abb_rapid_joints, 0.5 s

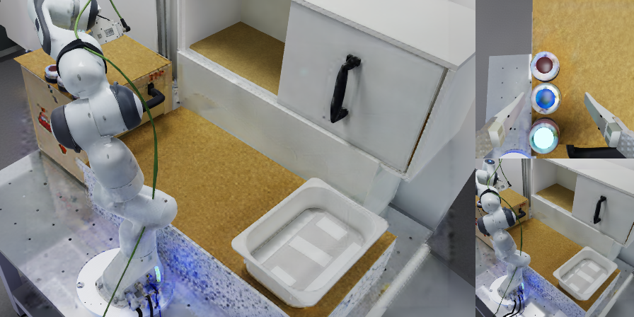R joints 20 -19 39 -105 26 109 10, 177 533 367, 0 41 -91, 100 0 0, 79. Camera -614 -868 1264, 58 47 -66, 67 -74 6
MoveAbsJ [20.3,-19.5,39.2,-105.3,26.1,109.1,10.1], vmax, fine, tool0;
g_MoveTo 79.1;

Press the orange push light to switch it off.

MoveAbsJ [20.1,-19.4,39.4,-104.9,25.8,108.9,10.6], vmax, fine, tool0;
g_MoveTo 79.6;
